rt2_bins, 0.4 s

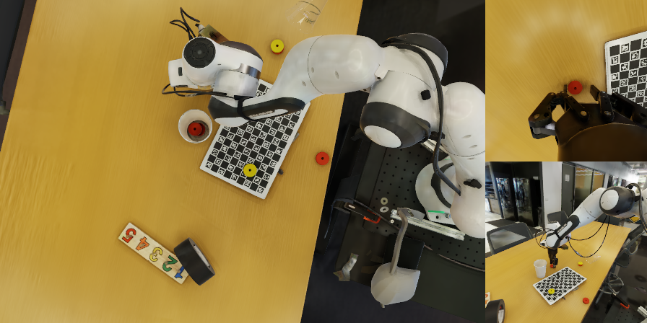R 684 -43 20, 0 0 -100, -94 34 0, 56. Camera 488 219 1473, 3 -7 -100, -94 -35 0

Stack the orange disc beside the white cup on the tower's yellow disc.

0 128 128 128 128 128 128 85
